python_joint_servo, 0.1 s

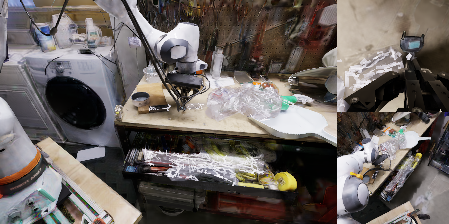R joints -1 27 -17 -111 11 137 -39, 595 -179 13, -1 0 -100, -25 97 0, 4. Camera 22 -509 453, 64 48 -59, 59 -81 -2
arm.servo_j([-0.017, 0.464, -0.292, -1.929, 0.189, 2.389, -0.678])
arm.gripper.move(0.004)

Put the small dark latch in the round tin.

arm.servo_j([-0.013, 0.441, -0.294, -1.932, 0.177, 2.370, -0.667])
arm.gripper.move(0.000)
